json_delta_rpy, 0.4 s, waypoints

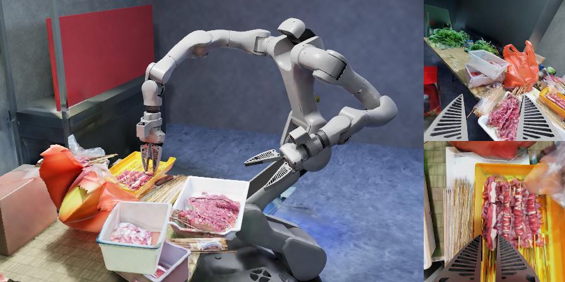R 605 -62 106, 11 13 -99, 75 -66 -1, 30. L 354 434 248, 93 -1 -37, 11 -95 30, 116. Camera 970 1686 874, -32 -88 -34, -94 34 0

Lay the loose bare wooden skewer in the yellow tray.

{"right": {"position": {"x": -35.1, "y": 15.3, "z": 35.6}, "rotation": {"roll": 11.5, "pitch": -11.0, "yaw": -4.0}, "grip": 0.19}, "left": {"position": {"x": 0.1, "y": 0.1, "z": 0.2}, "rotation": {"roll": 0.1, "pitch": 0.0, "yaw": 0.0}}}
